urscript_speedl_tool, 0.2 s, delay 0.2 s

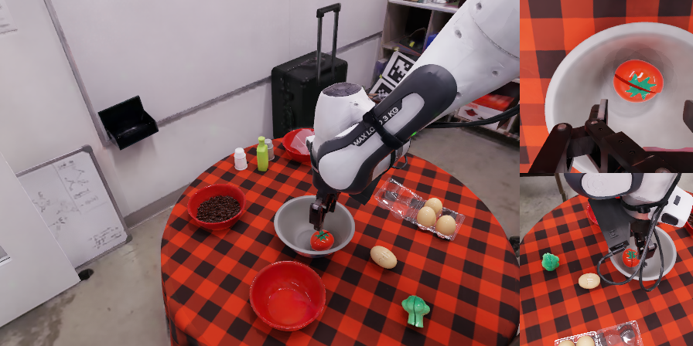R 120 618 587, -3 100 2, -54 0 -84, 67. Camera 718, -3 62 78, 100 5 0

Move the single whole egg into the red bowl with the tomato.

speedl(in_tool([0.126, -0.046, 0.032, 0.01, -0.01, 0.30]), a=5)
rq_move(46)
